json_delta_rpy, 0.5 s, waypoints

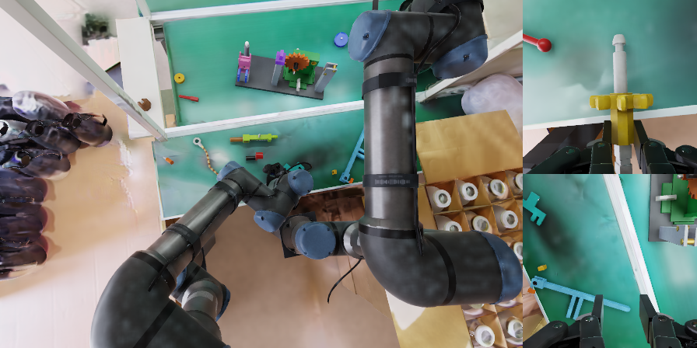R 458 -446 379, 0 1 -100, 95 -31 0, 33. L 174 -78 51, -4 38 -92, -30 -89 -35, 20. Camera 140 -14 994, 13 -11 -99, -18 -98 8

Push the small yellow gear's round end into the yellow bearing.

{"right": {"position": {"x": 0.4, "y": 0.2, "z": 0.6}, "rotation": {"roll": -0.4, "pitch": 0.2, "yaw": -0.8}}, "left": {"position": {"x": 54.9, "y": -50.5, "z": 42.7}, "rotation": {"roll": -11.4, "pitch": -1.2, "yaw": -1.5}, "grip": 0.01}}
